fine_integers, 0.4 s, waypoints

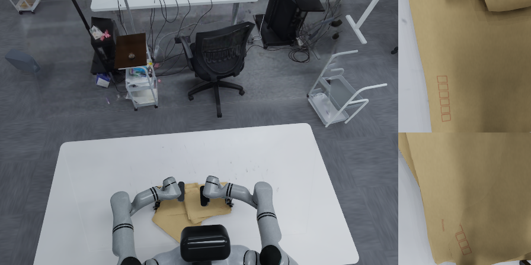R 296 -184 15, 0 -37 -93, 100 1 0, 64. L 313 230 15, 3 38 -92, -100 7 0, 64. Camera 53 -4 1254, 47 -3 -88, -8 -100 -1
29597,-18355,1476,20085,20187,-3839,6420,31340,23022,1456,-19340,20660,3840,6420

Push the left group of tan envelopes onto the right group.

29143,-15688,1411,20903,20415,-3059,6420,31127,20458,1388,-20025,21134,2893,6420
